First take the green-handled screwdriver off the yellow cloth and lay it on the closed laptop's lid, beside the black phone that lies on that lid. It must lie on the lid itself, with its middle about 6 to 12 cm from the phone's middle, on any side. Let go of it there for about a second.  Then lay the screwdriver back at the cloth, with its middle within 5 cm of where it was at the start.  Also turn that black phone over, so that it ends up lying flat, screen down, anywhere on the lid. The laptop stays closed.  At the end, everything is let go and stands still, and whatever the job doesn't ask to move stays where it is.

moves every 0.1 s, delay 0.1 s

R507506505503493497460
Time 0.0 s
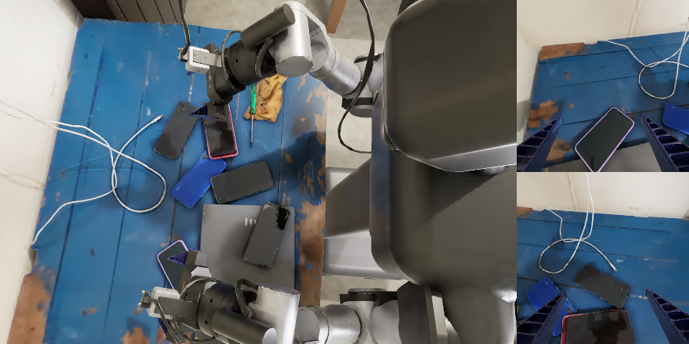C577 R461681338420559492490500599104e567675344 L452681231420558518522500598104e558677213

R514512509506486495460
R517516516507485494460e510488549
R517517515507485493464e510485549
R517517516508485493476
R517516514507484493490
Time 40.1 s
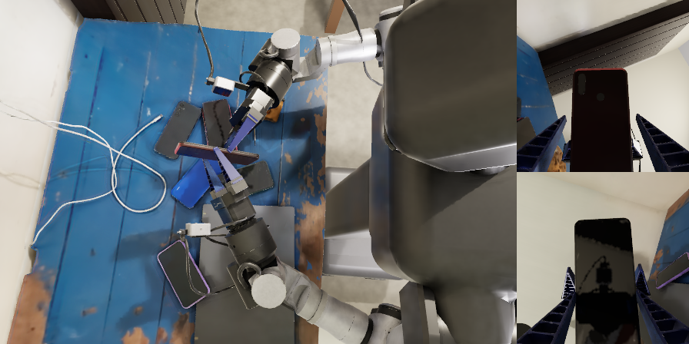C577 R484668296447483417465594502076e582667366 L476665298453479586536407498093e566675204

L500500502
hold
hold
hold
L500500500500500501460
L500500500500500500460
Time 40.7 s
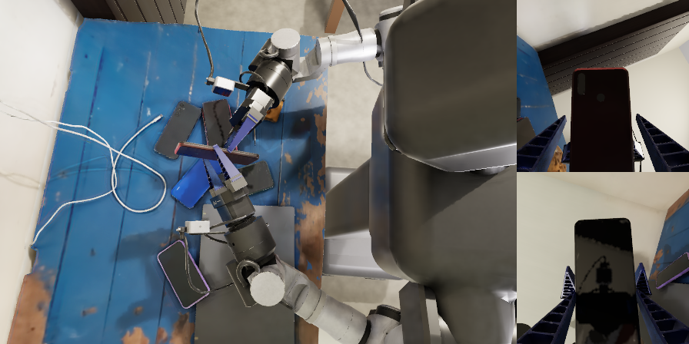C577 R484668296447483417465594502076e582667366 L476665298453479586537407498079e565675203

L500500500500500500460
L500500500500500500460
L500500500500500500460
L500500500500500500460
hold
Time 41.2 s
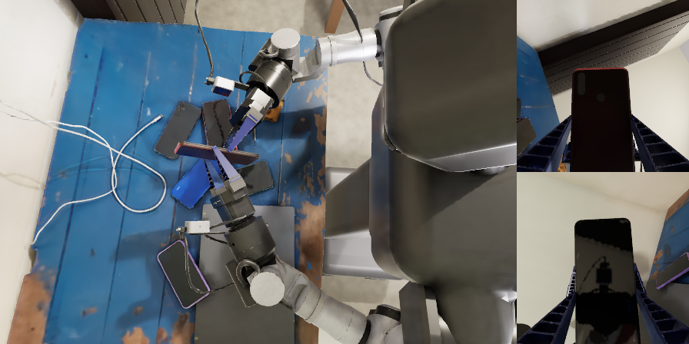C577 R484668296447483417466594502076e582667366 L476665298453479586537407498076e565675203

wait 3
R500500500500500500521
R500500500500500500521
R500500500500500499518
hold
hold
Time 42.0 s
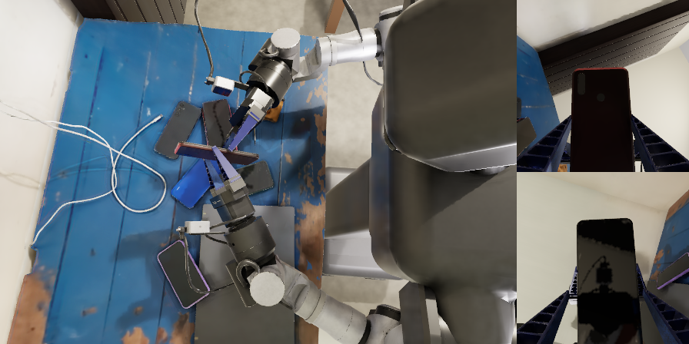C577 R484668296447482417465594502095e583666366 L476665298453480586537407498076e565675203

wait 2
R507503511
R514505523
R516499530
R516491530
R516488526
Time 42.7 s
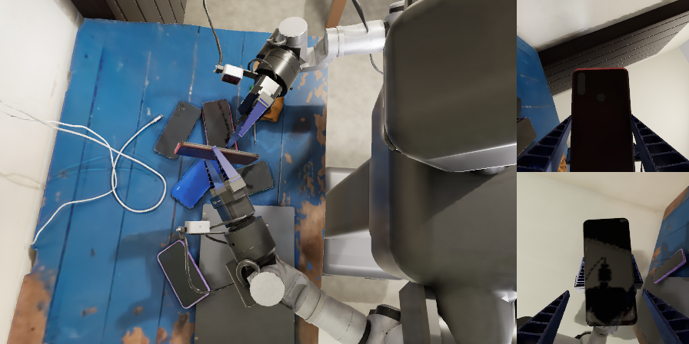C577 R490667307447483417466594502095e589663370 L476665298453480586537407498076e565675203

R514474523
R513459521
R512451519e517484512
R512451517e515485509
R507471509
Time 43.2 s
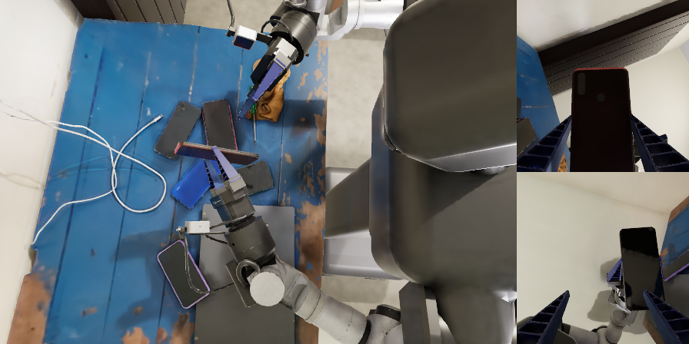C577 R497647317446483417467594502095e596656375 L476665298453479586537407498076e565675203

R502492502
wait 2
L501500501e501500501
L504501502498501503490e501500500
L509503504495502506490e502500500
L513505505492504508490e503500500
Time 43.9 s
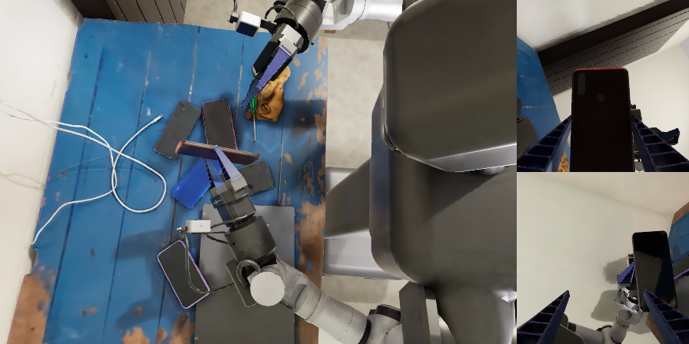C577 R497645318447483417466594502095e597654377 L478666299455480587541409501076e565675203

L516507505489505510490e503500500
L517510505487506511490e503500500
L519515505485506512490e503500500
L518521503483506513490e504500500
L518527500481507513490e504500500
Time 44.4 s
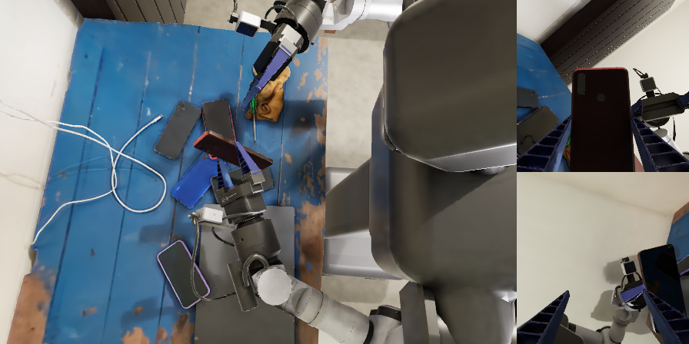C577 R497645318447483417466594502095e598654377 L488673302468496595561422517076e566675203

L515532495479506513490e504500500
L513536490477506512490e505500500
L509540484475505511490e504500500
L504541477475504510490e504500500
L502541471475503508490e505500500
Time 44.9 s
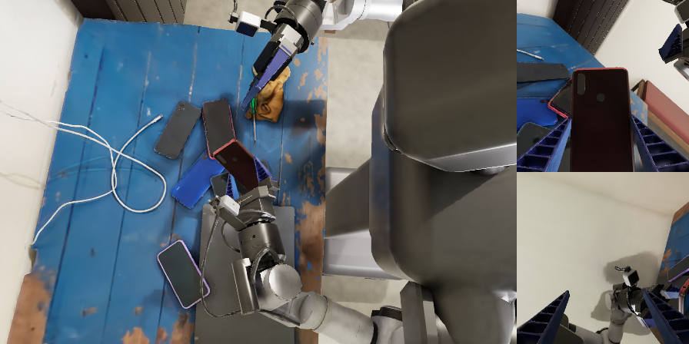C577 R497645318447483417466594502095e598654377 L493694295476532592578451538076e568675203

L499540465474501507490e505500500
L496537460475500506490e505499499
L495533457476499504490e504500500
L494529455477498503490e504500500
L494523456479497503490e504500500
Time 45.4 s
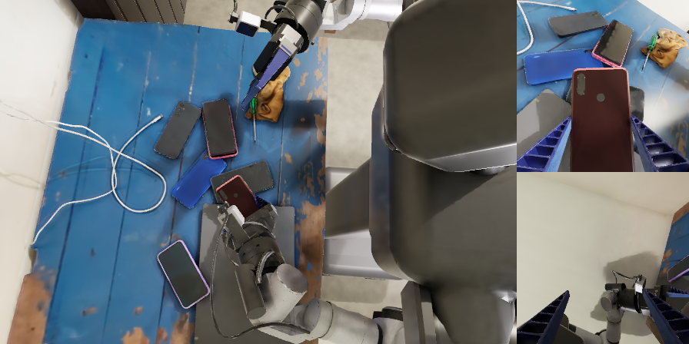C577 R497645318447483417466594502095e598654377 L491713273471567568582481554076e570674203

L495518458482496502490e504499500
L497513463485496501490e503500500
L497510469487497501490e502500500
L498506477491498500490e501500500
L499503486495498500490e501500500
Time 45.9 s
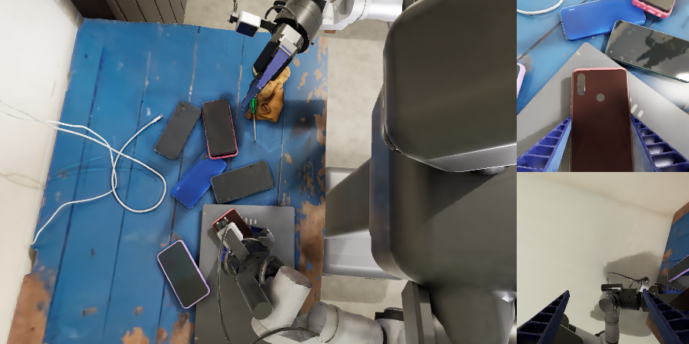C577 R497645318447483417466594502095e598654377 L489720256466581547580499561076e572674202

L499501494e501500500
hold
hold
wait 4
L500503500
L500506500
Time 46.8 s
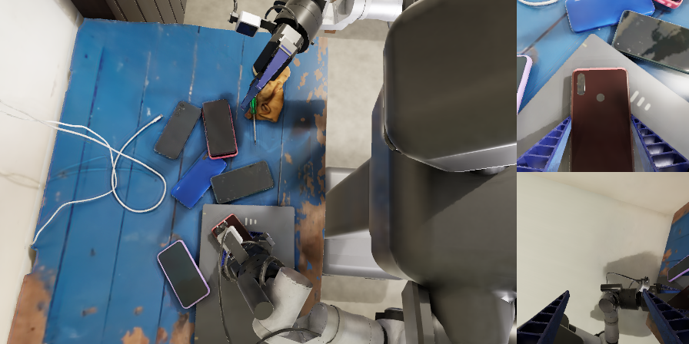C577 R497645318447483417466594502095e598654377 L488720254464582545579501562076e572674202

L501506499e497497490
L501506500e496496487
L500507499
L500506500
L500506500
